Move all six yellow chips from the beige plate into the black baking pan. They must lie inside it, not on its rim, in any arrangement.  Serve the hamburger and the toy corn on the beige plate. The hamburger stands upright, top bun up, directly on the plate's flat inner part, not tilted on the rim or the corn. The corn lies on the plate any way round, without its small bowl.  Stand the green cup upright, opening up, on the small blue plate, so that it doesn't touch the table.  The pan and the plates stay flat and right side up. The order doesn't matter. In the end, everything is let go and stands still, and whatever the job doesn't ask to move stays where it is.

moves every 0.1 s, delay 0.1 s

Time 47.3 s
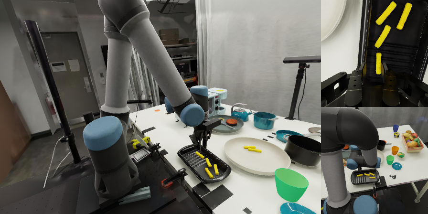C518 R539607393500600500413500450030

R570499499500484501500
R594499497500479501500
R613500494500474501500
R624501491500471500500
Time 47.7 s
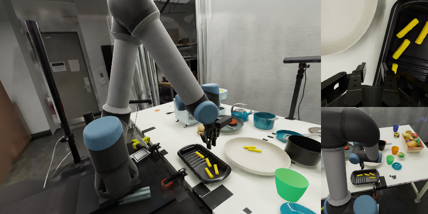C518 R554606393500600500420500440030

R627502487500470500500
R623503485500470500500
R611503483500472501500
R593504484500476501500
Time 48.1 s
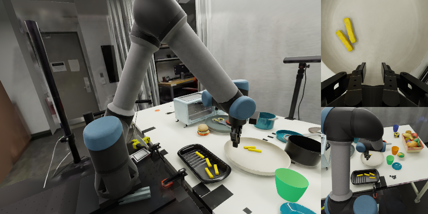C518 R588606391500600500439500421030

R569504487500482501500
R544504491500488501500
R525504495500493500500
R512504497500496500500
